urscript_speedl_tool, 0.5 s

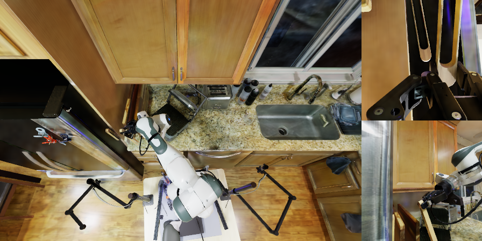R -375 990 443, -89 45 -1, -3 -7 -100, 25. Camera 1436, 0 89 47, 100 0 0

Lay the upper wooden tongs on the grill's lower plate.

speedl(in_tool([0.239, -0.136, -0.050, 0.15, 0.95, 0.01]), a=5)
rq_move(254)
